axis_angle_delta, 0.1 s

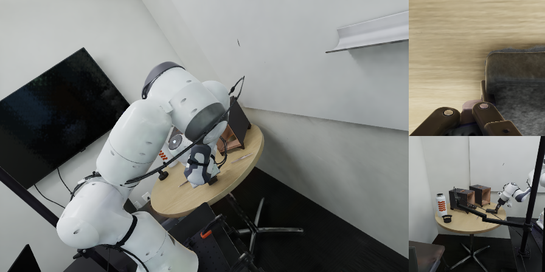R 422 -249 23, 47 -8 -88, 17 99 0, 43. Camera -583 -255 579, 94 -8 -34, -26 -80 -54

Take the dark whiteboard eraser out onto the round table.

position: 0.3 0.1 0.1; rotation: -0.24 -0.12 -0.96 0.9; gripper: 0.3
